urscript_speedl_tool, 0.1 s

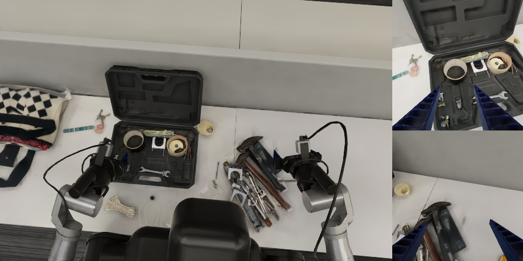R 351 1152 350, -16 62 77, 98 3 18, 103. L -278 1154 338, 23 63 75, 95 1 -30, 57. Camera 1355, 1 94 35, 100 -1 0

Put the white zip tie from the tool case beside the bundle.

speedl(in_tool([0.000, 0.000, 0.000, 0.00, 0.00, 0.00]), a=5) # right
rq_move(0) # right
speedl(in_tool([0.017, 0.070, 0.119, 0.08, -0.23, -0.14]), a=5) # left
rq_move(211) # left
